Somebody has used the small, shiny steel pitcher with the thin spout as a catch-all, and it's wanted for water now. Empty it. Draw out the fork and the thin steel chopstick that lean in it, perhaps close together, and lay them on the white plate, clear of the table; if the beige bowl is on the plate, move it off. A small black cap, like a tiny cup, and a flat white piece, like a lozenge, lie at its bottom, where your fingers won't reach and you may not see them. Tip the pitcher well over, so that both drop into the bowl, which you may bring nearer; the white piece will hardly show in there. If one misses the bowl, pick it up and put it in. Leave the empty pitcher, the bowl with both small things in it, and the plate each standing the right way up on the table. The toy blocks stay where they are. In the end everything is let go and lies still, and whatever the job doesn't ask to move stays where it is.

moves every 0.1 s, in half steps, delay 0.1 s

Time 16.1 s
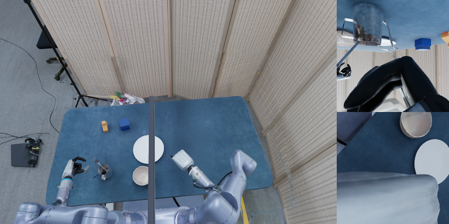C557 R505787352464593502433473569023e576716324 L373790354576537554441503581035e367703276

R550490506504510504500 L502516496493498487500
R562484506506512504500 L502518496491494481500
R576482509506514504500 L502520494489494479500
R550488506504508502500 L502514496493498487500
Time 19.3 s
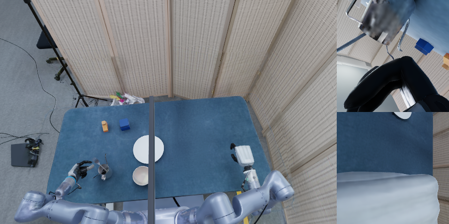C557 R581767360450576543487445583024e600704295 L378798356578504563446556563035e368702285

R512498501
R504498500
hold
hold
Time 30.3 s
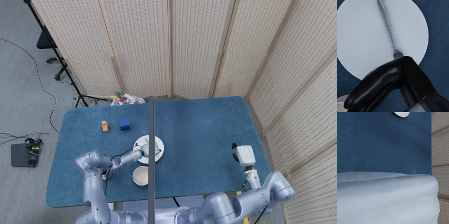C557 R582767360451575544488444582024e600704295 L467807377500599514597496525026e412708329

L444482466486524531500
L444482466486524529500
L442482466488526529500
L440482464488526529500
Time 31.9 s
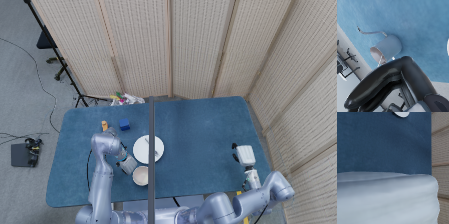C557 R582767360451575544488444582024e600704295 L422792346428570500561562451026e439676330

L443484458484524529500
L443484460484524529500
L443484460484524529500
L449484462486522527500
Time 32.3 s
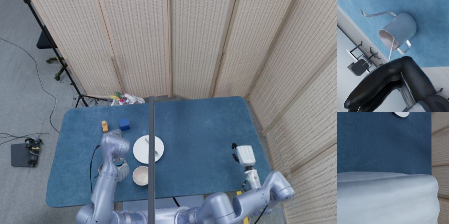C557 R582767360451575544488444582024e600704295 L411790339417556505541566437026e447677329

L464490475491514517500
L469496486493514518500
L465498487491516519500
L467498486491514517500
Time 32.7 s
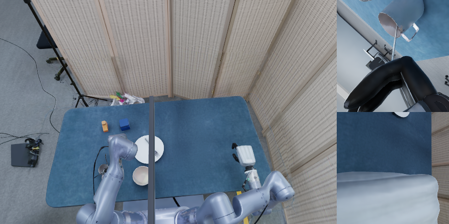C557 R582767360451575544488444582025e600704295 L403788333411543513521565427027e454681327

L476498492493508512500
L482502499495508510500
L482504501495508510500
L480504501495508512500
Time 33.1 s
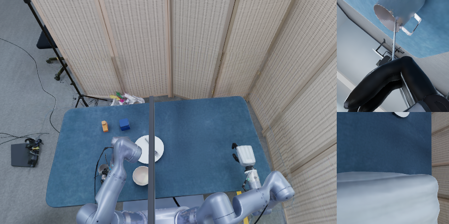C557 R582767360451575544488444582025e600704295 L399788332409536518510563423027e457685326

L482504501495508510500
L486502499495504508500
L488502501495504508500
L486506503495506508500
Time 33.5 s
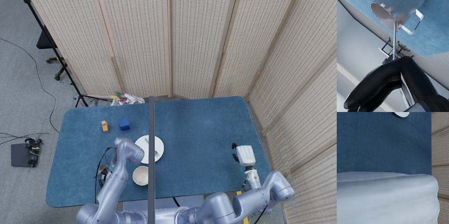C557 R582767360451575544488444582025e600704295 L396789332408532520504562421027e459688326

L488504501498504506500
L492502497
L494500498
L496498498
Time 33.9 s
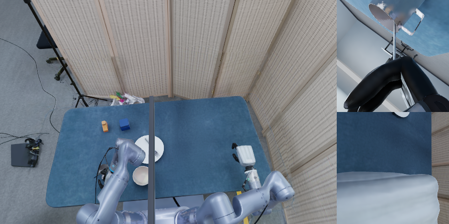C557 R582767360451575544488444582025e600704295 L395790333407530523500560420027e460691326

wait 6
L492508505
L483514509
L481514509
L485512507
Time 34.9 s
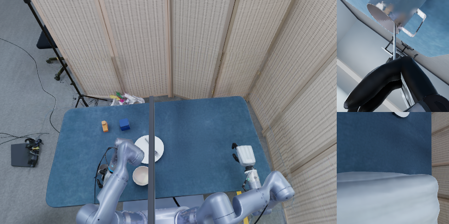C557 R582767360451575544488444582025e600704295 L393791334407529522499560420027e458693327

L490510505
L490510505
L490510505
L490510505
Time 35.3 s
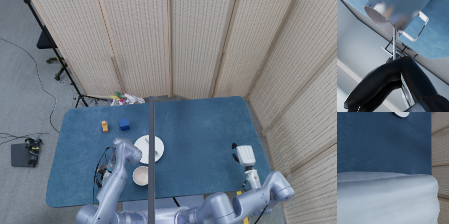C557 R582767360451575544488444582025e600704295 L390793335407529522500560420027e456695328

L494506504
L496502502
hold
hold
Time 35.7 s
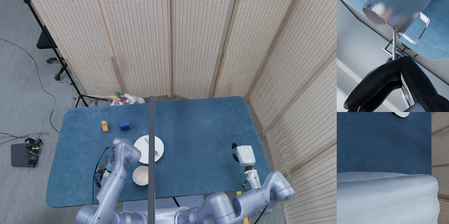C557 R582767360451575544488444582025e600704295 L389794336407529522500560420027e455696329

hold
L500502500498500498469
L500502500500500498469
L500500500500500500495
hold
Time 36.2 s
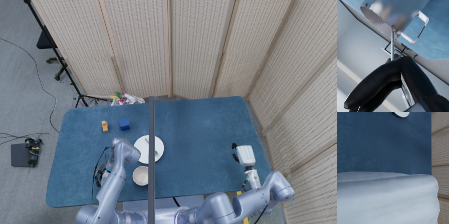C557 R582767360451575544488444582025e600704295 L389794335407529522500560420002e454696329

hold
hold
L499482492
L495464482
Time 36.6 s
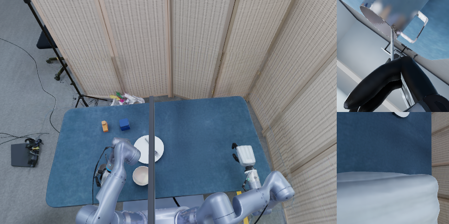C557 R582767360451575544488444582025e600704295 L389793335407529522500560420002e455695329

L490440469
L489422461
L487414459
L487414461
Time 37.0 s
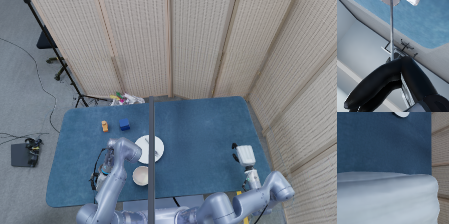C557 R582767360451575544488444582025e600704295 L387781328407530522500559419002e457684326

L490432469
L494450477
L497476490
L498492498
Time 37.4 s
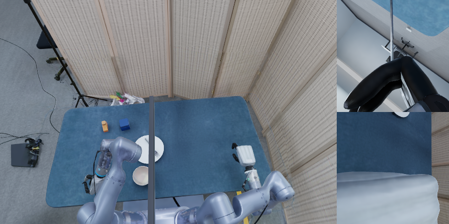C557 R582767360451575544488444582025e600704295 L385768321407529522500560420002e459672322

hold
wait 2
L507504509502496496500
L515508515505492492500
L530518530511484485500
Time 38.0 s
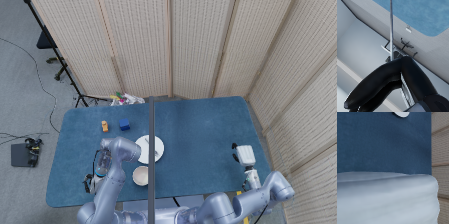C557 R582767360451575544488444582025e600704295 L386768323407531521502561420002e458671322

L541526541514478479500
L545530547516478477500
L545530543516476475500
L532520528509484483500
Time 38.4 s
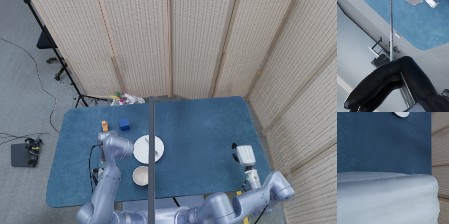C557 R582767360451575544488444582025e600704295 L394773332410542513521567429002e451670324

L530520528509484485500
L541526537514478479500
L532520530511484483500
L532520526509484483500
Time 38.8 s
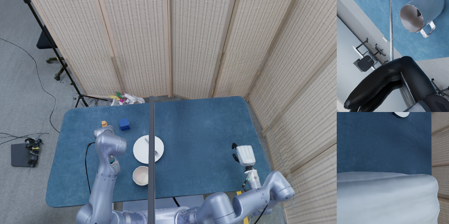C557 R582767360451575544488444582025e600704295 L401777339415552506538569438002e445670326

L544528533514480479500
L534522527511484485500
L534522523511484485500
L548528530514480479500
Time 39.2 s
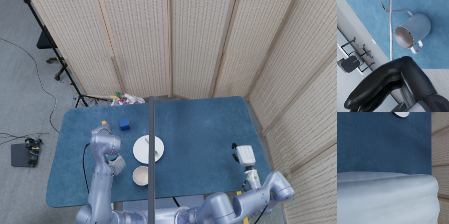C557 R582767360451575544488444582025e600704295 L408782345421562501552568449002e440670327

L536522523509484483500
L534522525511484485500
L546528531514480479500
L538522523509484483500
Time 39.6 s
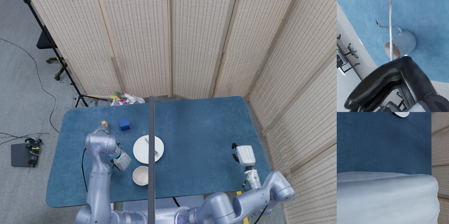C557 R582767360451575544488444582025e600704295 L417787350430571498566564462002e435671328

L534522523511484485500
L546528531515480481500
L537522521509482485500
L534522523509482483500
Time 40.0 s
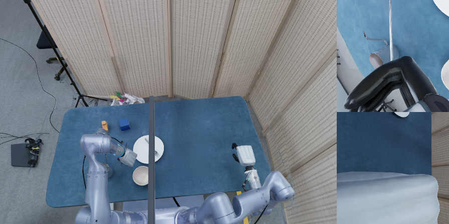C557 R582767360451575544488444582025e600704295 L425791356439579498577559474002e431673329

L546528529514480479500
L535522521509484485500
L535524521509482485500
L546530529514480479500
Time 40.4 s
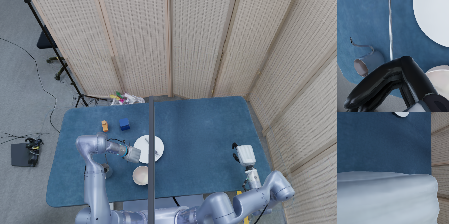C557 R582767360451575544488444582025e600704295 L432795361448586498585551487002e426675330

L537524517507482482500
L535526513507482482500
L551532520514480479500
L537526509507482484500
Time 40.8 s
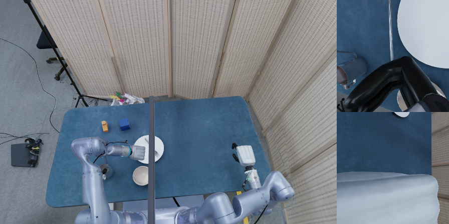C557 R582767360451575544488444582025e600704295 L442801367461592502592539503002e419682331

L538526507505480484500
L551532514512478479500
L542528501505482480500
L536528501505482482500
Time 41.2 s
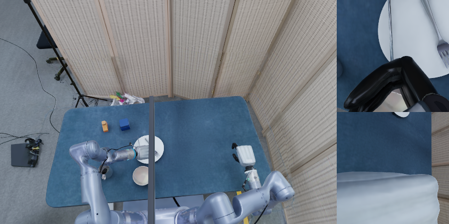C557 R582767360451575544488444582025e600704295 L451806370472596506595526517002e413691331

L541526509511482483500
L542528503507480480500
L522516502503488488500
L514518501503490490500
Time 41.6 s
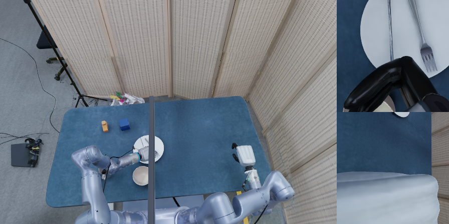C557 R582767360451575544488444582025e600704295 L458811371482598510595515528002e411702330

L512520505507488490500
L512524499505488488500
L510518501503490490500
L508516501505492492500
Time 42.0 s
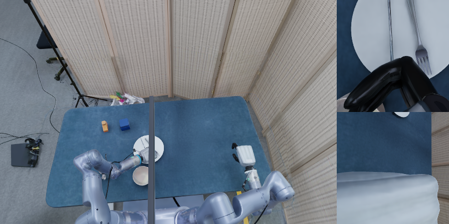C557 R582767360451575544488444582025e600704295 L460814372487598512593507535002e410709329

L506510500502496494500
L502512498502496494500
L502512502504494494500
L502518496502494494500
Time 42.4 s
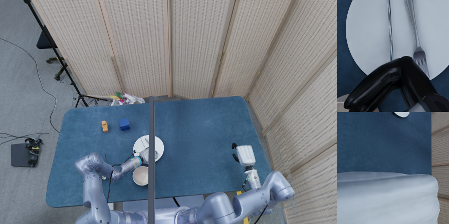C557 R582767360451575544488444582025e600704295 L461817372491598515592503538002e410714327

L502510498502494494500
L500504498
hold
hold
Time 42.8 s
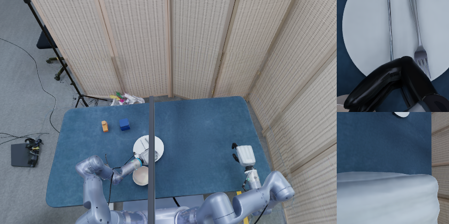C557 R582767360451575544488444582025e600704295 L462818372493598516592500540002e410718326

hold
hold
L500500502500500500527
L500500500500500500527
L500500500500500500515
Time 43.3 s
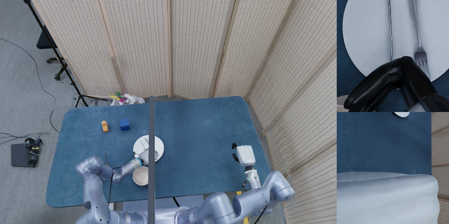C557 R582767360451575544488444582025e600704295 L461818372493598516591500541013e410718326

L500500500498500500505
hold
hold
hold
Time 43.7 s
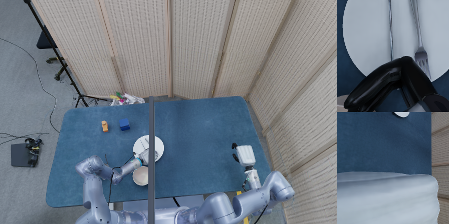C557 R582767360451575544488444582025e600704295 L461819372493599515591500541020e409718326

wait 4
L500486500504500502540
L500470500508498505540
L488440497514496505540
L476420492519494509530
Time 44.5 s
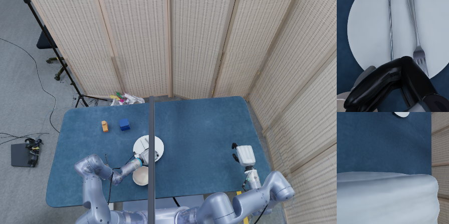C557 R582767360451575544488444582025e600704295 L461814371490598520591501540060e408715326

L451418484523492512516
L436422475525492510506
L426446471521492510500
L432464471517494509500
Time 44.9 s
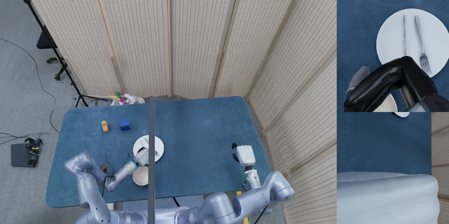C557 R582767360451575544488444582025e600704295 L452798367481591536590501543080e401708325

L436474471515496509500
L434484469516496507500
L432494469515496509500
L430500467515496509500
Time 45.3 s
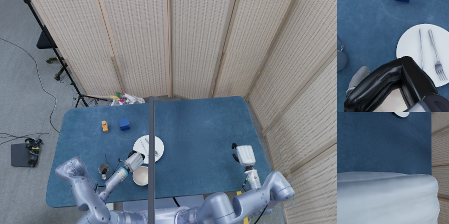C557 R582767360451575544488444582025e600704295 L441792363476586546589501545080e394709321

L458502477510496505500
L456504475510496505500
L444502472516498507500
L430506465515496509500
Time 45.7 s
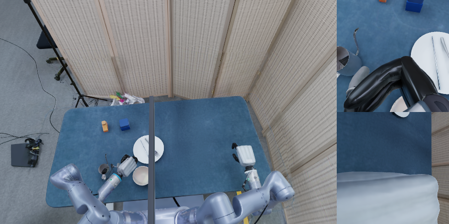C557 R582767360451575544488444582025e600704295 L429792357470578555588501547080e388714314

L458504475510498505500
L458508475510498507500
L444512472513496509500
L434518465515496509500
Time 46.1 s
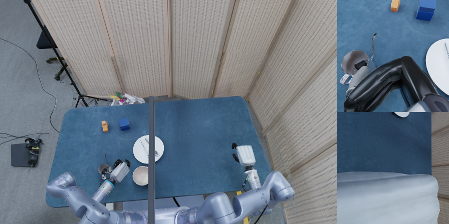C557 R582767360451575544488444582025e600704295 L418793352465571561587501549080e384720306

L460512475510498505500
L468514478508498503500
L465516479510498505500
L466520477508498507500
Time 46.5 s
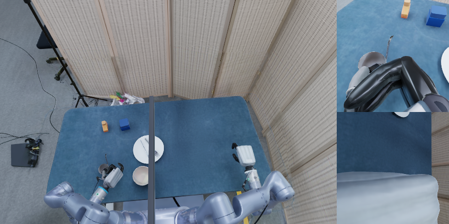C557 R582767360451575544488444582025e600704295 L410795348462565566587500550080e382725299

L473516482508498503500
L477512486506498502500
L485510487
L489508489504498502500
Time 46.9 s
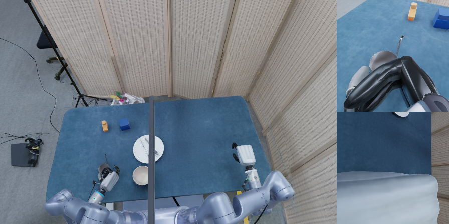C557 R582767360451575544488444582025e600704295 L403798345459559569586500551080e382730292

L489506491
L489508491502500500500
L487506491504500502500
L489508489
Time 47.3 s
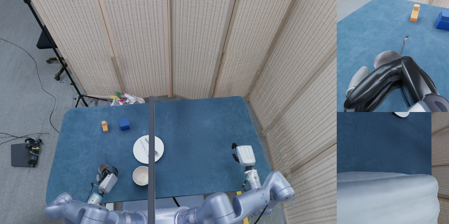C557 R582767360451575544488444582025e600704295 L400799344458557570586500551080e382732290

L493506491
L498502496
hold
hold
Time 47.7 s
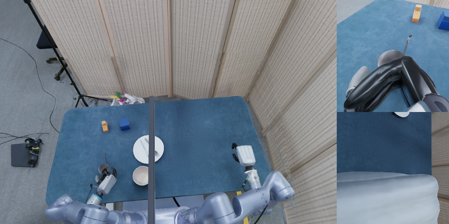C557 R582767360451575544488444582025e600704295 L399800343457556571586500552081e382734288

hold
L495514508
L491526515
L489526517
L491520513
L493516510
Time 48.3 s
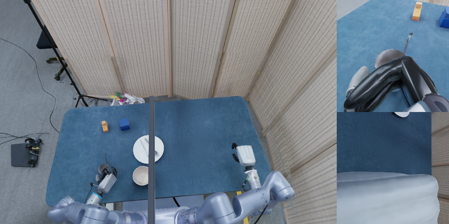C557 R582767360451575544488444582025e600704295 L398804346458557571586500551081e384737287

L493514508
L493514508
L493512510
L493512508
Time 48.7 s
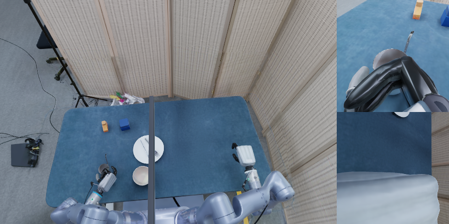C557 R582767360451575544488444582025e600704295 L397806347458556571586500551081e386739286

L493510508
L496506504
hold
hold
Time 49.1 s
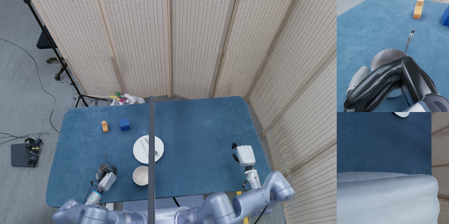C557 R582767360451575544488444582025e600704295 L396808349458556571586501551081e387740285

hold
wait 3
L500500500502500500460
L500500500502500500460
L502500498500500500460
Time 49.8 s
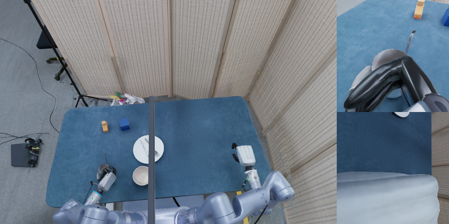C557 R582767360451575544488444582025e600704295 L396808349457556571586500551064e387741284

L502500500500500500460
L500500502500500500460
L500500502500500500460
L506492498498500498490
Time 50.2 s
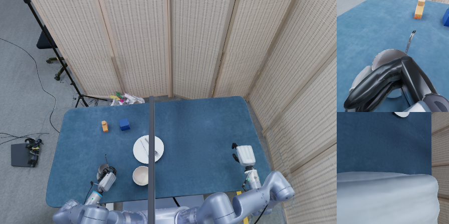C557 R582767360451575544488444582025e600704295 L396808349457556571586500552064e387741284

L512484497496500496490
L532474494493502487490
L549468493491502481490
L561470490488502475490
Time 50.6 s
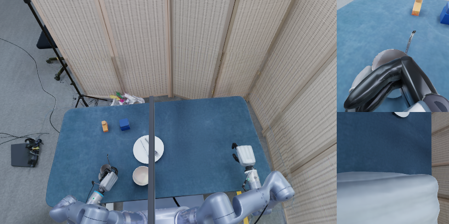C557 R582767360451575544488444582026e600704295 L401805347461562568585497552064e385736289

L563474489486500473490
L551480492491500479490
L551474494491500481490
L557468490488500477490
